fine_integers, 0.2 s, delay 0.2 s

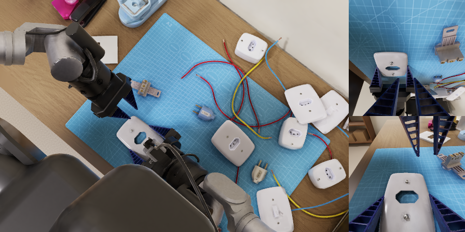R 197 139 10, 0 89 -45, 100 0 0, 84. L 233 200 69, 4 -50 -87, 100 8 1, 29. Camera 152 -17 1127, 14 11 -98, 64 -77 0
19694,13892,1002,-15443,-15418,-9580,8414,23267,19978,6935,18456,19856,-4856,2941

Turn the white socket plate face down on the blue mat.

19683,13898,1011,-15424,-15411,-9572,6852,21024,18828,5535,18688,19677,-5003,1780
